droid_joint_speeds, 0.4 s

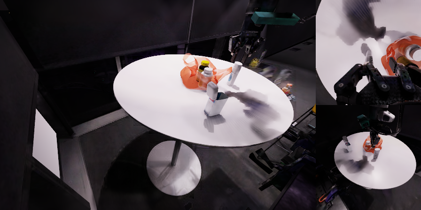R joints -17 20 8 -118 -1 135 26, 576 -103 148, -1 1 -100, 56 83 0, 46. Camera 294 520 332, 65 -44 -62, -54 -84 3

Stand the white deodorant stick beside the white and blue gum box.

[-0.04, 0.05, -0.04, 0.07, 0.01, -0.01, -0.02, 0.48]
